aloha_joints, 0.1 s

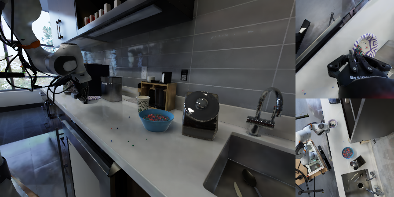R joints -17 -6 47 -149 20 166 69, 464 250 228, 31 20 -93, 78 50 37, 13. Camera -8 -443 433, 86 45 -23, 47 -88 3
[-0.292, -0.099, 0.824, -2.598, 0.349, 2.901, 1.203, 0.14]

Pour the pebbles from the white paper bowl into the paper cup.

[-0.283, -0.166, 0.785, -2.590, 0.390, 2.824, 1.147, 0.01]
